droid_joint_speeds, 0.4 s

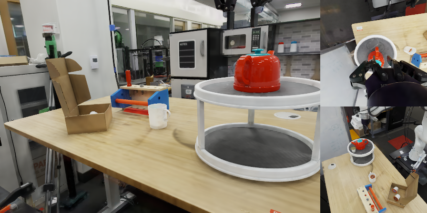R joints -17 5 -18 -103 4 110 -26, 496 -329 331, 4 2 -100, 20 98 3, 49. Camera -15 -446 288, 80 54 -26, 54 -84 -6

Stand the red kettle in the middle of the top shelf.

[0.00, 0.01, 0.01, 0.01, -0.02, -0.01, 0.00, 0.45]
